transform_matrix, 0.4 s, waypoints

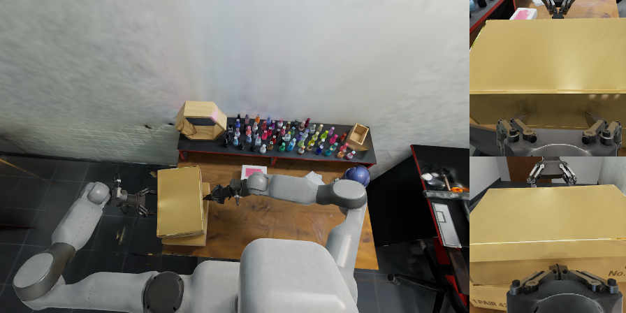R 373 204 173, -13 80 -58, 99 16 0, 0. L 338 415 169, 12 -69 -71, -98 -18 1, 89. Camera 66 54 1296, 44 1 -90, 6 -100 2
right matrix: -0.096 0.987 -0.130 0.373 0.571 0.162 0.805 0.204 0.815 0.003 -0.579 0.173; gripper: 0.000
left matrix: 0.135 -0.983 0.125 0.338 -0.699 -0.184 -0.692 0.415 0.703 0.006 -0.711 0.169; gripper: 0.089

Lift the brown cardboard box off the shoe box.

right matrix: -0.100 0.986 -0.136 0.367 0.562 0.168 0.810 0.212 0.821 0.004 -0.571 0.187
left matrix: 0.120 -0.986 0.118 0.339 -0.694 -0.168 -0.700 0.405 0.710 0.002 -0.704 0.180
